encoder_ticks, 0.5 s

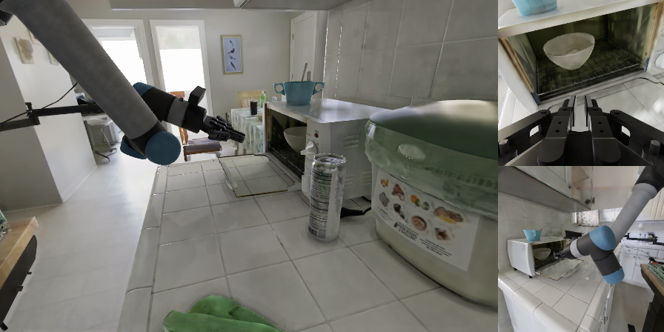R joints -166 -48 110 -210 -124 28, 675 164 126, 82 -37 -43, -47 -87 -14, 12. Camera 411 -460 305, 40 84 -37, 90 -44 -4
159,1498,3301,-346,639,2364,12

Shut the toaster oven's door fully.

168,1476,3357,-352,683,2327,11
